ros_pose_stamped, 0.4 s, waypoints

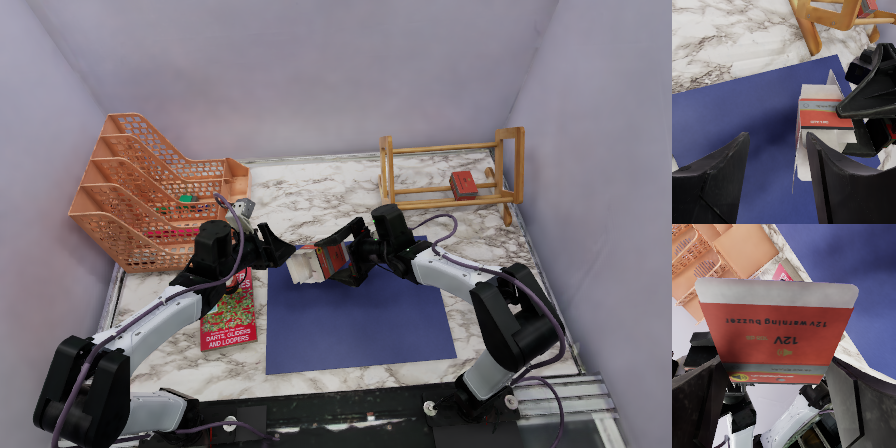R 319 -18 136, 37 76 -54, -58 -27 -77, 83. L 344 88 161, 68 -63 -37, -38 -73 57, 50. Camera -127 -18 934, 56 -2 -83, -7 -100 -2
right_pose: {position: {x: 0.3194, y: -0.0178, z: 0.1361}, orientation: {x: -0.796, y: 0.370, z: -0.008, w: 0.478}}
right_gripper: {position: 0.0826}
left_pose: {position: {x: 0.3441, y: 0.0883, z: 0.1614}, orientation: {x: 0.826, y: -0.039, z: 0.429, w: 0.364}}
left_gripper: {position: 0.0503}

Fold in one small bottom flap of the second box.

right_pose: {position: {x: 0.3209, y: -0.0187, z: 0.1352}, orientation: {x: -0.796, y: 0.373, z: -0.012, w: 0.476}}
right_gripper: {position: 0.0700}
left_pose: {position: {x: 0.3288, y: 0.0656, z: 0.1310}, orientation: {x: 0.831, y: -0.040, z: 0.419, w: 0.364}}
left_gripper: {position: 0.0498}
